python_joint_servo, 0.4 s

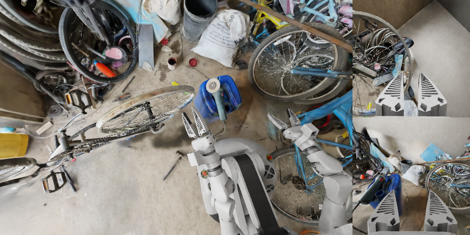R joints -94 0 7 -162 4 -55 3, 433 -257 596, 88 -1 -47, -1 -100 0, 113. L joints 81 -3 -10 -159 -58 20 29, 512 305 833, 99 17 4, 7 -62 78, 53. Camera 398 392 1416, 18 -5 -98, -23 -97 0
right.servo_j([-1.645, -0.001, 0.117, -2.823, 0.069, -0.966, 0.056])
right.gripper.move(0.113)
left.servo_j([1.420, -0.061, -0.169, -2.770, -1.019, 0.346, 0.503])
left.gripper.move(0.053)

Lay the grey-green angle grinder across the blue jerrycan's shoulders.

right.servo_j([-1.373, -0.020, 0.097, -2.718, 0.094, -1.163, 0.028])
right.gripper.move(0.104)
left.gripper.move(0.054)
